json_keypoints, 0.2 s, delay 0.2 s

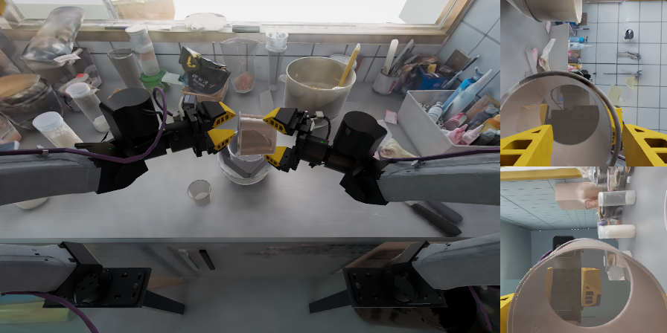R 274 -43 236, 42 91 -1, -2 0 -100, 85. L 278 42 266, 45 -89 -8, 4 -7 100, 43. Camera -75 1 568, 61 -1 -79, 0 -100 1
{"right": {"points": [223.4, -152.0, 237.0, 275.3, -43.1, 288.2, 273.1, -43.4, 183.0]}, "left": {"points": [223.7, 148.8, 275.0, 279.4, 40.1, 297.1, 277.0, 44.6, 233.9]}}

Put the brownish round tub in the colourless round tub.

{"right": {"points": [223.4, -152.0, 236.6, 275.4, -43.0, 285.4, 273.0, -43.5, 184.4]}, "left": {"points": [226.8, 125.8, 286.6, 284.0, 18.1, 310.0, 282.5, 22.3, 246.7]}}
